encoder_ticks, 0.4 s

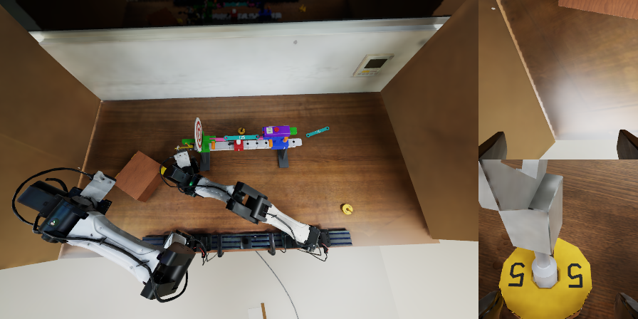R joints 64 150 114 -6 41 32, 374 278 42, 83 22 -51, 25 -97 0, 63. L joints 60 69 81 -69 0 86, 140 496 292, 26 47 -84, -35 -77 -54, 62. Camera 40 22 909, 35 0 -94, -3 -100 -1
2779,3754,3347,1977,2518,2416,63,2734,2829,2965,1265,2051,3031,62

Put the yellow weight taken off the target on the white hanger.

2764,3526,3035,2106,2304,2373,64,2734,2829,2965,1265,2051,3031,63
